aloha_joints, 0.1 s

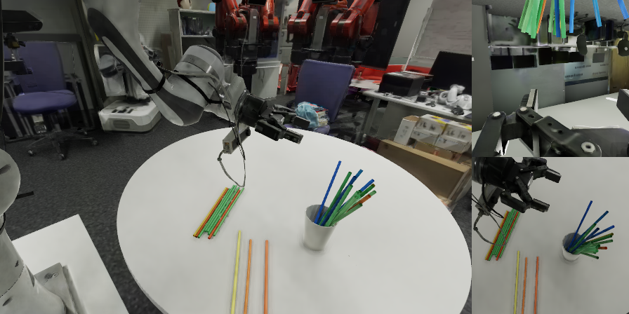R joints 41 12 -39 -128 -91 118 139, 599 -173 332, 37 -91 -22, 93 37 2, 87. Camera 132 -418 545, 61 62 -49, 72 -69 2
[0.721, 0.203, -0.683, -2.242, -1.592, 2.054, 2.422, 0.99]

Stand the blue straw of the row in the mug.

[0.733, 0.165, -0.678, -2.269, -1.565, 2.014, 2.385, 0.99]
